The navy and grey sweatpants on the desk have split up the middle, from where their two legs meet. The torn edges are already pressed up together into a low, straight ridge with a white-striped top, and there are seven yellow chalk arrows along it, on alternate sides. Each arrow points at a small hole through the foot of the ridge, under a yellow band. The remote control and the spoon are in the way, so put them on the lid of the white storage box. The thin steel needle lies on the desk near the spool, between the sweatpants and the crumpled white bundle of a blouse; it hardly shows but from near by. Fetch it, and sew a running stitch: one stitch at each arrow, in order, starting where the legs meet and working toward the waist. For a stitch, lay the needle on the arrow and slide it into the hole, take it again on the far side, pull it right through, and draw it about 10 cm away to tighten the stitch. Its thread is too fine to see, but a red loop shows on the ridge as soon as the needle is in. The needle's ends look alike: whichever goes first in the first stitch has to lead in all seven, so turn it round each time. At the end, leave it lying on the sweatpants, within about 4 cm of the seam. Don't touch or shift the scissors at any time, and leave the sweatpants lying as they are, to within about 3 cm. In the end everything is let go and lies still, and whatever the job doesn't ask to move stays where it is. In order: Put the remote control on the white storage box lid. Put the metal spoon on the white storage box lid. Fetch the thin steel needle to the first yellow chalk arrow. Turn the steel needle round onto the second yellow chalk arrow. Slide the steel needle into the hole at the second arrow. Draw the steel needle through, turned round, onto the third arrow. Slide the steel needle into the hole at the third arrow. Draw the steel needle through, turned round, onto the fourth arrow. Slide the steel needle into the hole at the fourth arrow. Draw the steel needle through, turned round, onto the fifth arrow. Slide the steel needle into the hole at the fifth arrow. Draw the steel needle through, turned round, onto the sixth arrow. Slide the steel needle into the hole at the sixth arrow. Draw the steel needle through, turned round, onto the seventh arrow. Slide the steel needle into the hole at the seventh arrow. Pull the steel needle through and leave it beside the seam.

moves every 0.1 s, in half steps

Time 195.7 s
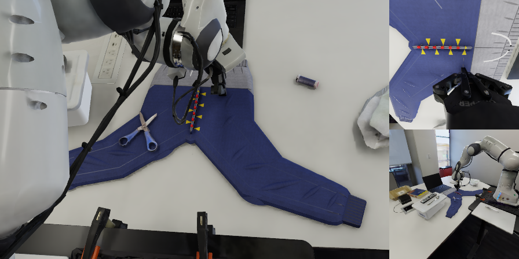C558 R489708404506600498514501599001e454559332

R501496498
R501496498
R501496498
R501496498
R498496499
R494496501
R489496502
R484496501
R476496503
R467496506
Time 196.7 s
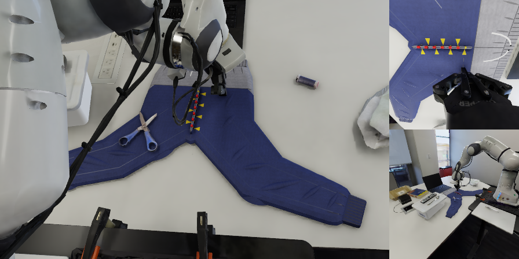C558 R489708404507600499514500599001e453559332

R459496506
R454496507
R459496506
R466496503
R476496503
